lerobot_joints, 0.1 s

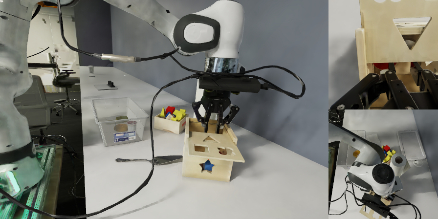R joints -13 17 -14 -104 4 121 -84, 566 -280 131, -1 0 -100, -83 55 0, 30. Camera 217 -640 351, 43 85 -31, 90 -44 4
{"j1.pos": -13.1, "j2.pos": 16.8, "j3.pos": -14.3, "j4.pos": -103.7, "j5.pos": 4.0, "j6.pos": 121.0, "j7.pos": -84.4, "grip.pos": 34}

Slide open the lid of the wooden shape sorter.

{"j1.pos": -13.6, "j2.pos": 14.8, "j3.pos": -14.6, "j4.pos": -106.6, "j5.pos": 3.8, "j6.pos": 122.0, "j7.pos": -85.4, "grip.pos": 34}
